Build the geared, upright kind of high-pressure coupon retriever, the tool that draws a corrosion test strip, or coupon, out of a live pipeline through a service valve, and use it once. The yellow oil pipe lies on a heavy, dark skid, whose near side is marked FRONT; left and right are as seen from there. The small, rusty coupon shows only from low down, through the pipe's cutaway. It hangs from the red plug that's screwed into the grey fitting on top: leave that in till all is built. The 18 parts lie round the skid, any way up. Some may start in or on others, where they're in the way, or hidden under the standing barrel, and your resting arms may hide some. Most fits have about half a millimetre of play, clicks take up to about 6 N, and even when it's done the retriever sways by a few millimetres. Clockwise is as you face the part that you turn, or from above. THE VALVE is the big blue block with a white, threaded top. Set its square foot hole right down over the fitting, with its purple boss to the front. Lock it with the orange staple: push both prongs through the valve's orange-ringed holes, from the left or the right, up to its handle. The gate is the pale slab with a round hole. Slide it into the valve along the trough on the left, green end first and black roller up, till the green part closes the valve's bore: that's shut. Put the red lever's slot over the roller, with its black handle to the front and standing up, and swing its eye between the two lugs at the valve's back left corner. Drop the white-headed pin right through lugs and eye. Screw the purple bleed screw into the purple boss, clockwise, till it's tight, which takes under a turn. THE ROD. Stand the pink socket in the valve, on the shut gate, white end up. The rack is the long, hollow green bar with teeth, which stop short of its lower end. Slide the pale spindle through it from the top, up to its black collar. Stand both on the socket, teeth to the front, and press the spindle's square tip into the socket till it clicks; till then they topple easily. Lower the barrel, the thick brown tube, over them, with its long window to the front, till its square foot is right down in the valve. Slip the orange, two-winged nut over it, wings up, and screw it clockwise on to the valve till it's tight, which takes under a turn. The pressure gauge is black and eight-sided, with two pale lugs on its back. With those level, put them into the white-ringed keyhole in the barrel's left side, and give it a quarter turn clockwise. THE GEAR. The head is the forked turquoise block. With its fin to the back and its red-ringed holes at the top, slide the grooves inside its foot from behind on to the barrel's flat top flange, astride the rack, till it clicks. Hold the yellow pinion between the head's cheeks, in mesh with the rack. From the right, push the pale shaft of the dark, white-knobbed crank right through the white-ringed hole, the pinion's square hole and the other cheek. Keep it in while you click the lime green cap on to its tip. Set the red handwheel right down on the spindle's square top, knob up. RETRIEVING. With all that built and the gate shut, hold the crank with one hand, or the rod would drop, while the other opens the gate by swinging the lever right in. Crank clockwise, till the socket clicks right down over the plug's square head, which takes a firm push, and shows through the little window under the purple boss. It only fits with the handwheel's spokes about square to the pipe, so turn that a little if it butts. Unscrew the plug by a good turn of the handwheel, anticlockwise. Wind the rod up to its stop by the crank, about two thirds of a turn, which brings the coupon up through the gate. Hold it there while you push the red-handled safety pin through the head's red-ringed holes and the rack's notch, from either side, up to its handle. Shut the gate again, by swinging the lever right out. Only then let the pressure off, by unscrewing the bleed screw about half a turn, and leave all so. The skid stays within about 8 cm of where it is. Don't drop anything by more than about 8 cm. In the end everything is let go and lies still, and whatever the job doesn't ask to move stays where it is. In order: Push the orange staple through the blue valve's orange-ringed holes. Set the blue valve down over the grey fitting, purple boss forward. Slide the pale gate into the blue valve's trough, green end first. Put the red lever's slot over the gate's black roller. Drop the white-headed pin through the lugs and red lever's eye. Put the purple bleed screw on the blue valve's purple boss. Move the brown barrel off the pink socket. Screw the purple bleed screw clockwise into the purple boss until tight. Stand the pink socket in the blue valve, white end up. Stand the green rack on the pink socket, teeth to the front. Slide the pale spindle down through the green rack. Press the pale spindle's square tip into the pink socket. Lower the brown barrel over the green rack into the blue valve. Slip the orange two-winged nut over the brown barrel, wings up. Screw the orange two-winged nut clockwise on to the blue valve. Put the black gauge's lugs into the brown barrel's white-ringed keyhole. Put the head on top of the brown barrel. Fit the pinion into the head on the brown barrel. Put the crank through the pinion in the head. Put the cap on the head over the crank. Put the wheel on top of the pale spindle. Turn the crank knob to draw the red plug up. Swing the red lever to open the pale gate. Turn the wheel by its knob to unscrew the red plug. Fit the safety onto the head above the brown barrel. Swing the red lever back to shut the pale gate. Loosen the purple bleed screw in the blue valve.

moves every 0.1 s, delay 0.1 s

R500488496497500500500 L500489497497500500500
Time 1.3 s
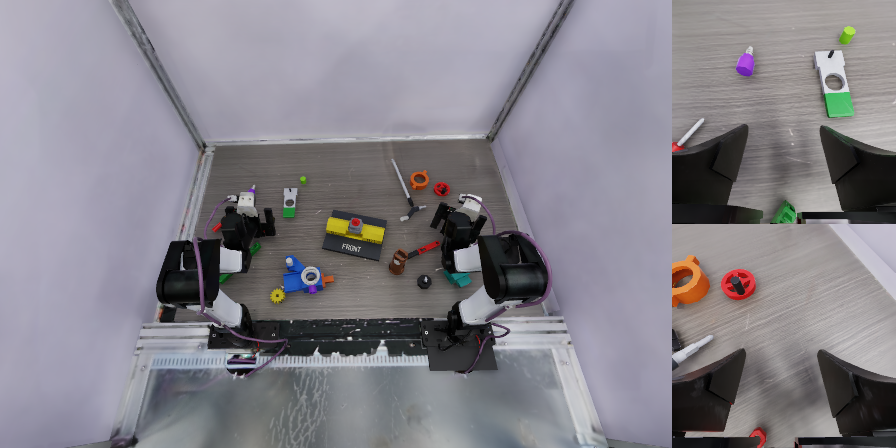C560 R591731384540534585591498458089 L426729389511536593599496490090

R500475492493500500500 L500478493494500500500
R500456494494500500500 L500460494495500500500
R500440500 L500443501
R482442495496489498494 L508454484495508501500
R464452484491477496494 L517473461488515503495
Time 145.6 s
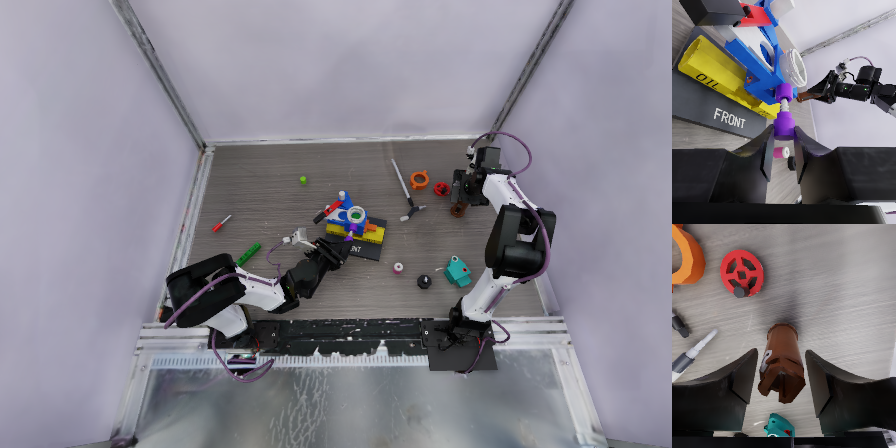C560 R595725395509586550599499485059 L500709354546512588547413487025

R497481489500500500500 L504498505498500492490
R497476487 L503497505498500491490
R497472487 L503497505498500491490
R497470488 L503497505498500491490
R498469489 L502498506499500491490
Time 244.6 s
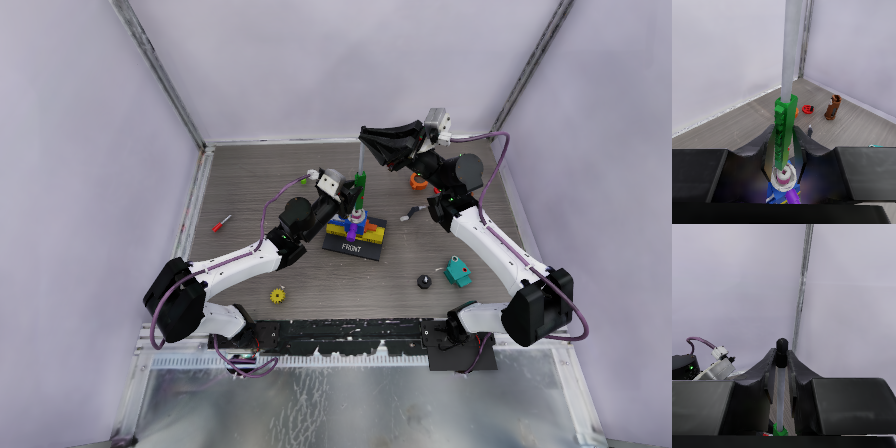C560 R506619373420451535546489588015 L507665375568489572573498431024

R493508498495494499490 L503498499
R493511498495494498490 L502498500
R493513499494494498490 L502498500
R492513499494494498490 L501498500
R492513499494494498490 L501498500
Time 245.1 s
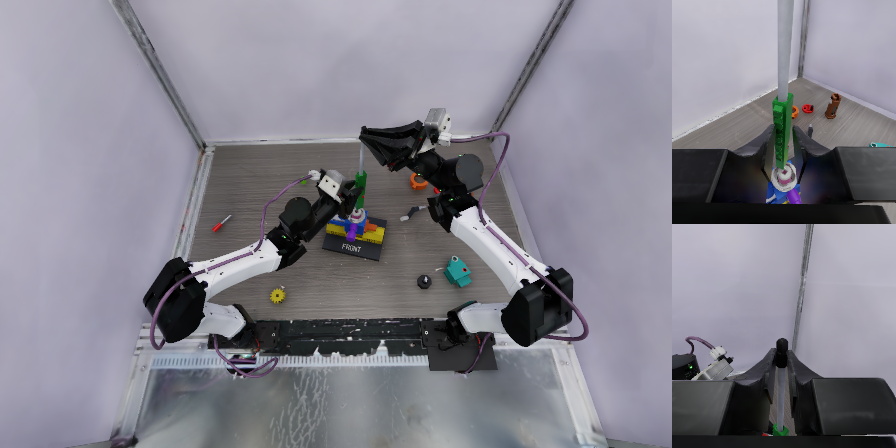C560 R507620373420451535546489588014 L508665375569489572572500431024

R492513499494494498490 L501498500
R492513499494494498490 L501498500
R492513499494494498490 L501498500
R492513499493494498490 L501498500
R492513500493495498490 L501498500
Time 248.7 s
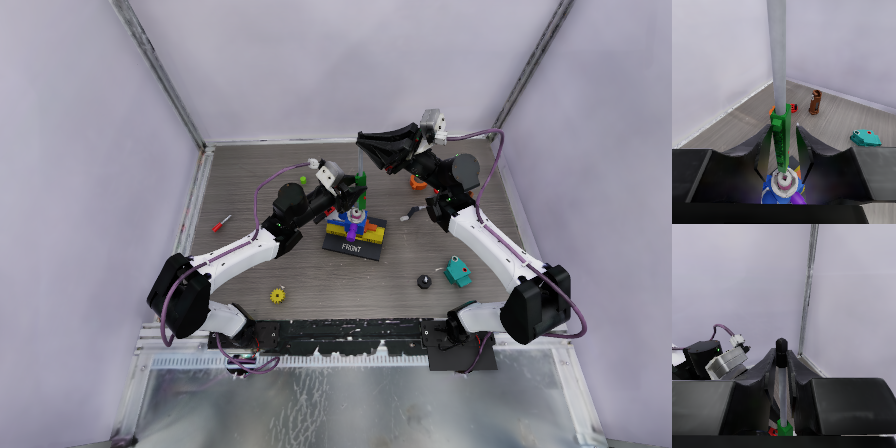C560 R505623373418454534541493591014 L510664375583489555555501417033

L502504498499509502500
L502505498499509503500
L502506498499509503500
L501507498499508503500
L501507498499508503500
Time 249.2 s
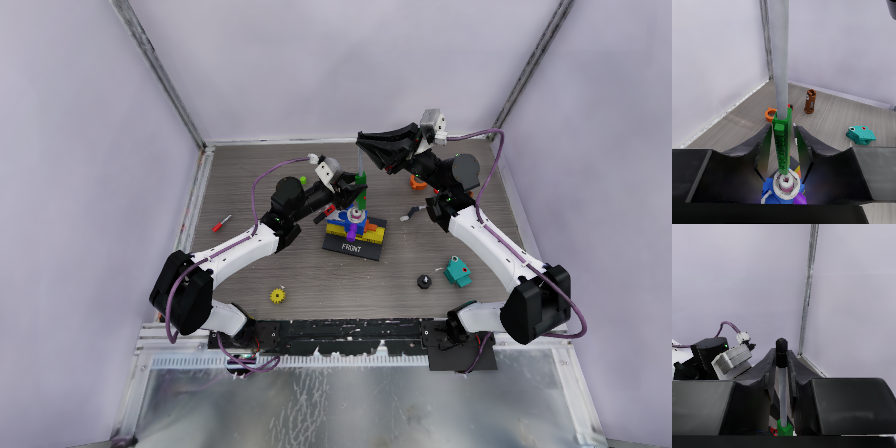C560 R505623373418454534541493591014 L511663376587490548548502412033

L501507498499508503500
L501506499499508503500
L501506499499508503500
L501507498498508503500
L501507498498508503500
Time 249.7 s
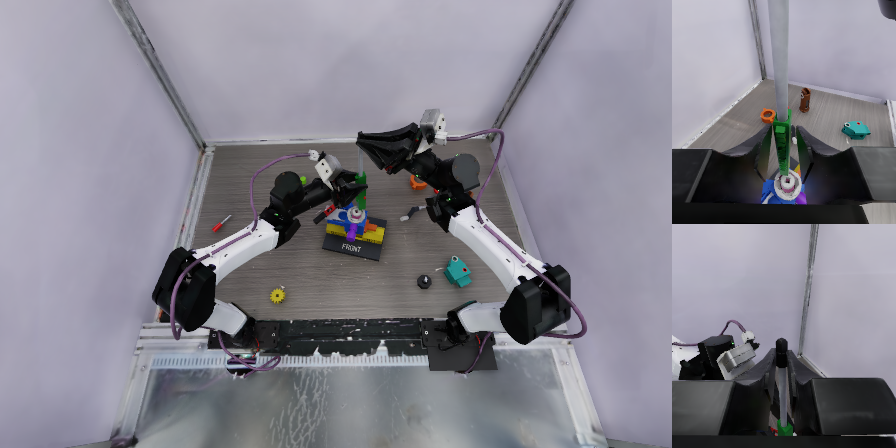C560 R505623373418454534541493591014 L512663376591491541542503409033

L500508498498508503500
L500507498498508503500
L500508498498508503500
L500507498498509502500
L500508498498509502500
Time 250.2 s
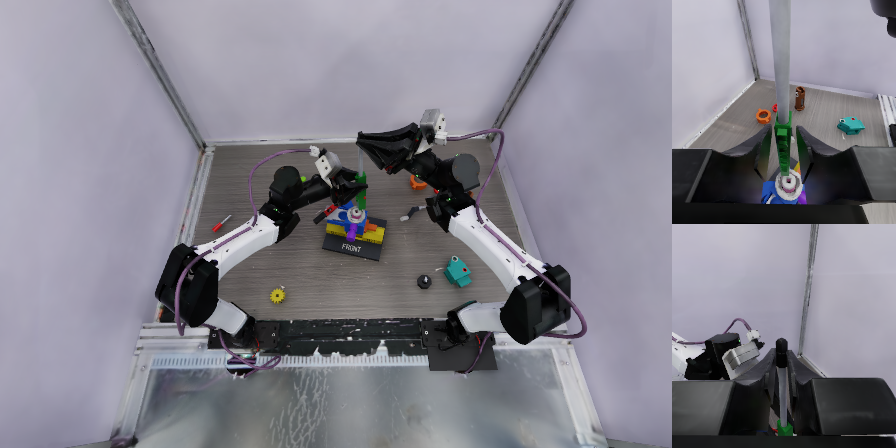C560 R505623373418454534541493591014 L512663376593492535535504406033

L500507499498508502500
L500506500499507502500
L500504499499505502500
L499505498499504502500
L498506498499503502500
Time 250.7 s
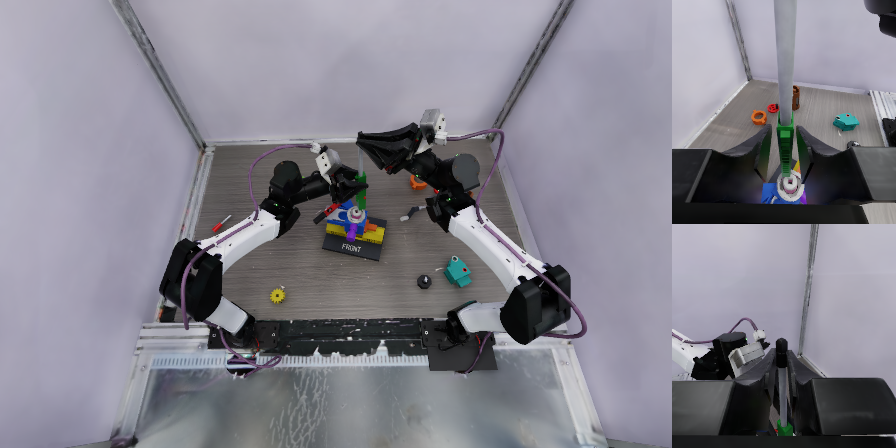C560 R505623373418454534541493591014 L513664377596493529529504404033

L498506499499502502500
L497507500
L498506500
L499505500
L500504499
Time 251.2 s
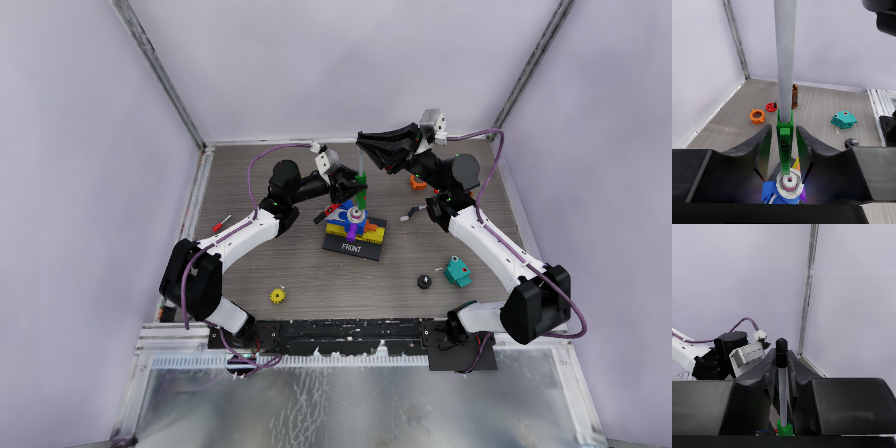C560 R505623373418454534541493591014 L513664376596494527527503404033

L500503500
hold
hold
hold
L500501500500500500467
L500501500500500500467
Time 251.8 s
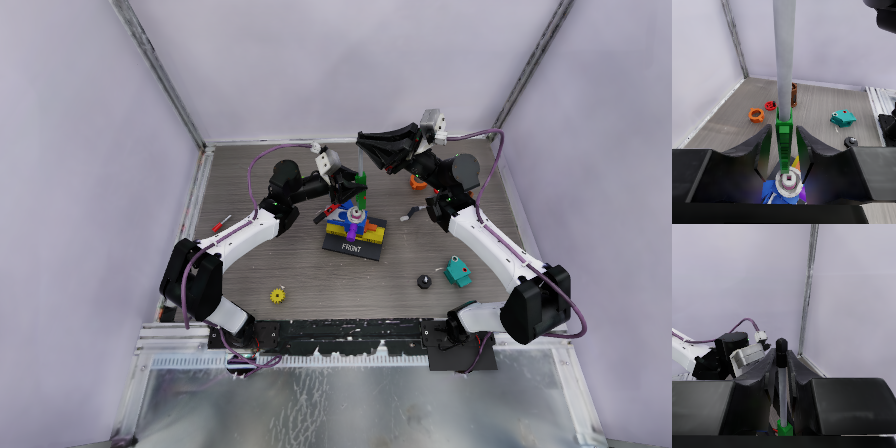C560 R505623373418454534541493591014 L513665376596495526526503404027

L500501500500500500478
L499501501500499500485
L499501501500499500485
L499501501500499500485
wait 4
L500500500
L500499500
R499500501 L499499499498500501490
R499500501499500501490 L498500499498500502490
R499500502 L497499498497499502490
R499500503498500501490 L497499498496499503490
R499500504 L496499497496499504490
R499500504498501502490 L495499497495499504490
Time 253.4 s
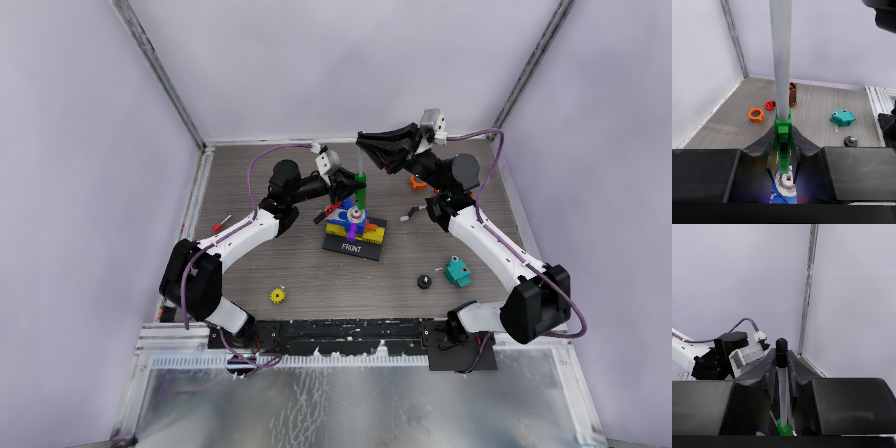C560 R505623373418454534541493591014 L513665376596495526526503404016

R499501504498501502490 L495498497495499504490
R499501504498501502490 L495497497496499503490
R499501503 L496497497496499503490
R498501503 L496497497497500502490
R499501502 L497496498497500502490
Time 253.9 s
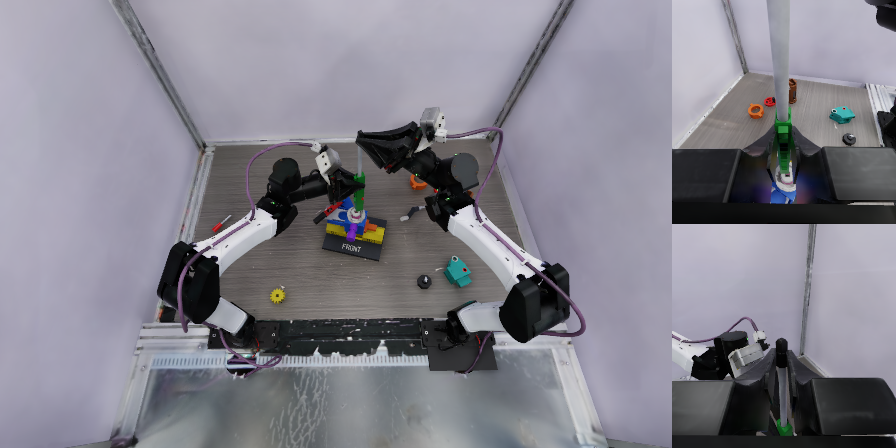C560 R505623374419453535541496591014 L512665376596498527527502404016

R499501502 L497496498
R499501502 L497496498
L498496498
L498496497
L499496497
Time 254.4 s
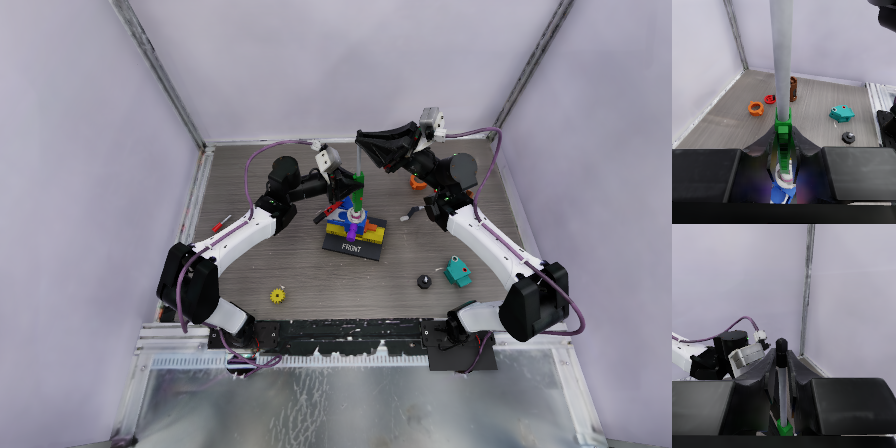C560 R505623374419453535541497591014 L511665376596500528528501404016

L500496497
L500496498
L501496499
L501496499
L501496499
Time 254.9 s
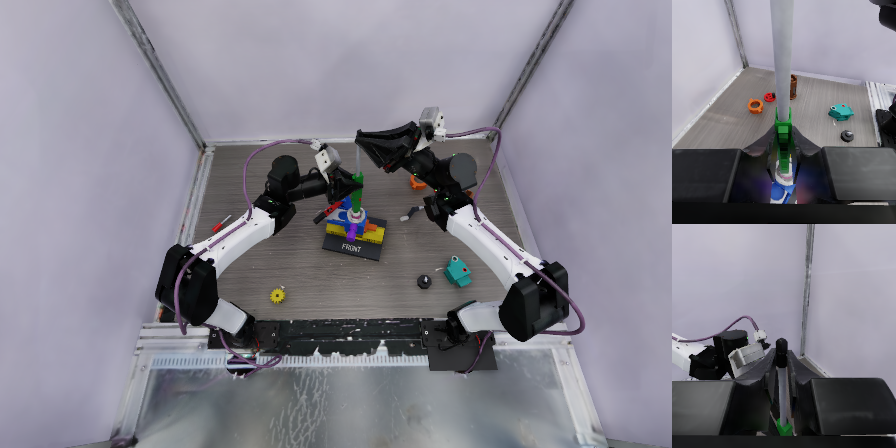C560 R504623374419453536542498591014 L511665376596502528528500404016

L501496499
L501496499
L501496499
L501497499
L501497499
L501497499
L502497498
R499501500 L502497498
L503497497
L503497496
R499503501 L502497497
R500505501 L502497498
R499509501 L502497498
R500512501 L502498497
R499514501 L502498497
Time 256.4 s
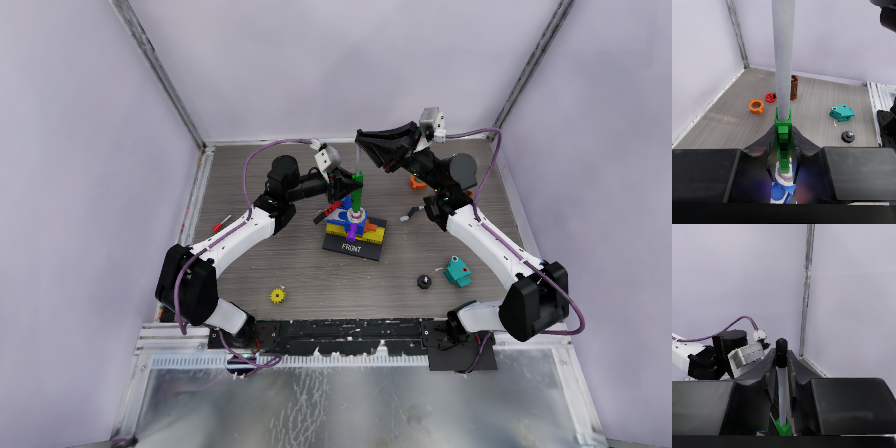C560 R505623374420452535542496591014 L510665376596501529529500404016

R499516502 L502498497
R498519502 L501498498
R497522503497500499490 L501498498
R497523504496499498490 L501498498
R496522504495499498490 L500498499
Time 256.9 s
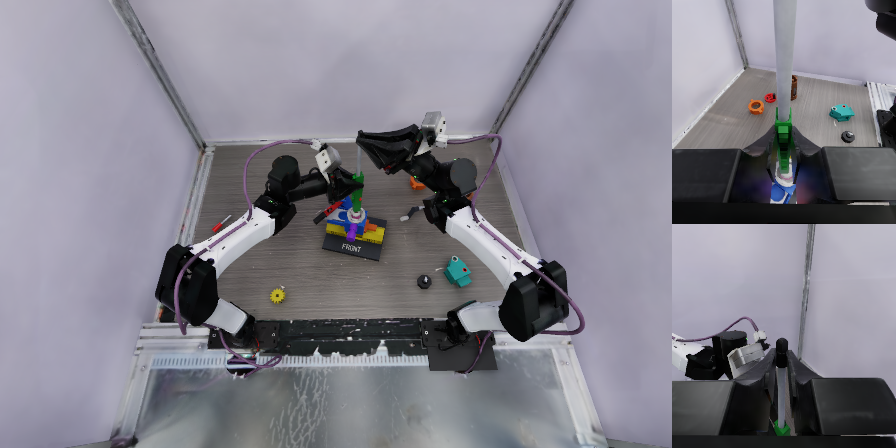C560 R505623374421449534543494590014 L511665376596501528528500404016

R496522505494499497490 L500498499
R495522505494499497490
R496522505494499496490
R496522505494499496490
R495522505494499496490 L500498499
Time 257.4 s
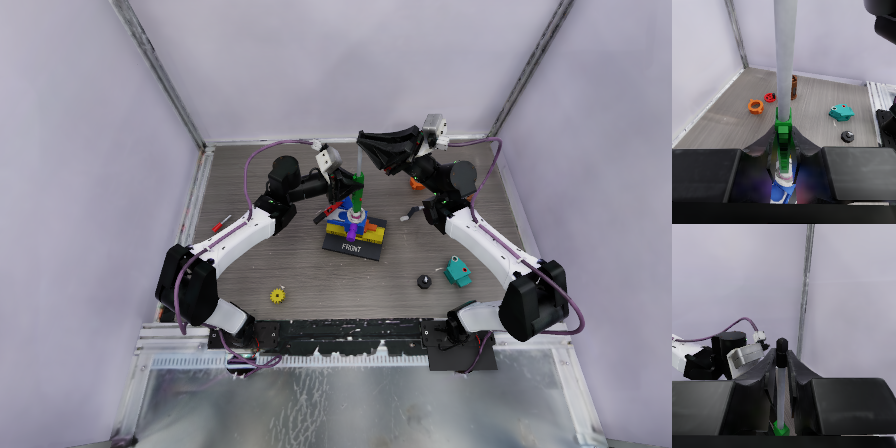C560 R506623373422448534543493590014 L511665376596502528528500404016

R495520505494498496490 L500498499
R494520505494498496490 L500498499
R495518505493498496490 L499498500
R496510503495498498490 L499498500
R501496499 L500502501
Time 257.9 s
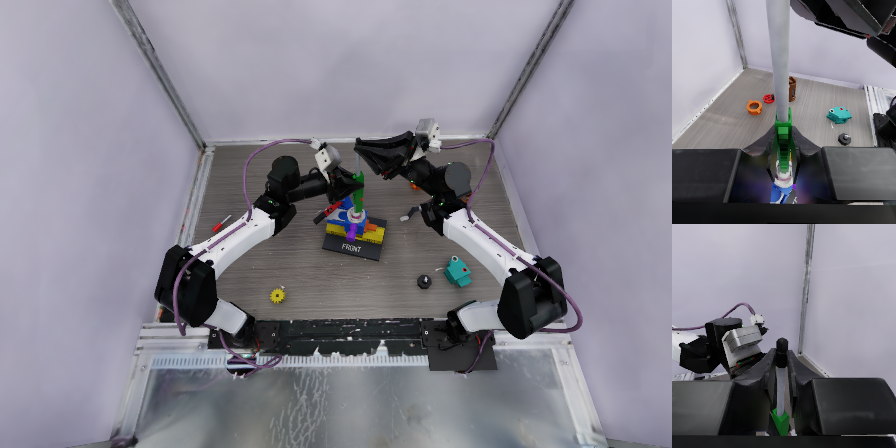C560 R504630375419453535542495591014 L511664375596501529529498404016

R502491499 L500504501503501501490
R502491499 L500504501503501501490
R502491498 L500504501503501501490
R502491498 L500504501503501501490
R502491498 L500504501503501501490
R502491499 L500503500
R502491499 L501503500
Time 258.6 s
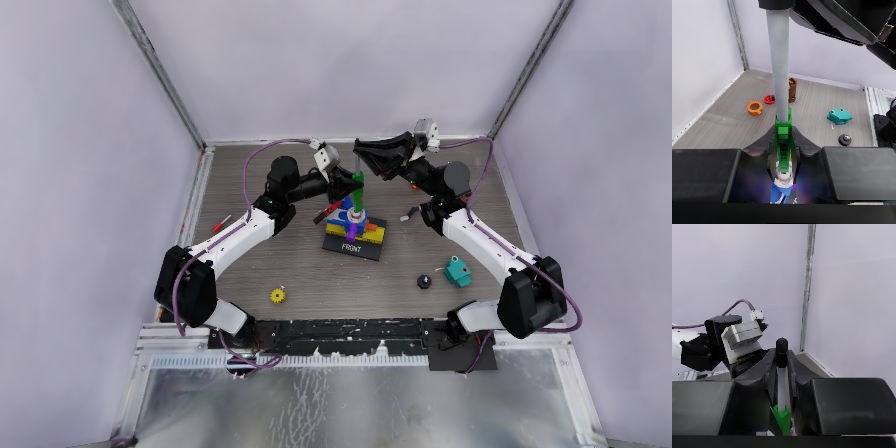C560 R504631375418454535541497591014 L511663375596500530530498405016

R502491499 L501503500
R502492499 L501504499
R502493500 L501505499
R502494500 L501506499
R502495500 L501506498
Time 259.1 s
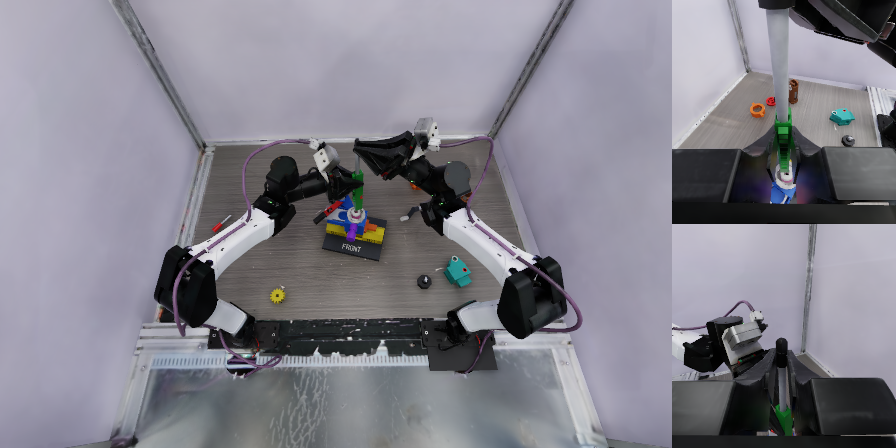C560 R504630374418454535540497591014 L511663376595499530530500405016

R502495500 L501506498
R502495500 L501506498
R502495500 L501506498
R502495500 L501506499
R501496500 L501506499
R501496500 L501506499
R501496500 L501506499
R502496500 L501506499
R502496500 L501506499
R502496500 L501505499
R501496500 L501505499
R502496500 L501505499
R502499500 L501505499
R502503499 L501505499
R502507498 L501505499
R502511498 L501505499
R502515498 L501505499
R502517498 L501504499
R501517498 L500502499
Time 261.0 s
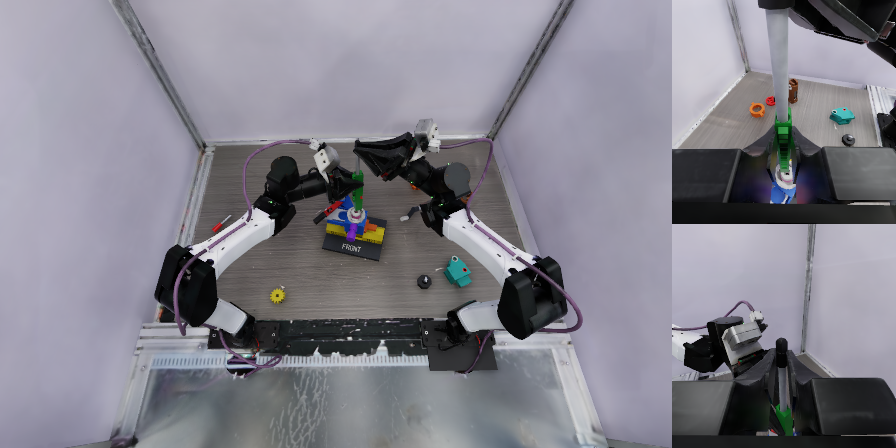C560 R504631374419453535541498591014 L511664376596499529529501404016

R501517498
R500518497 L500498499
R500521498 L500497499
R499521498 L500496500
R499519498 L500495501
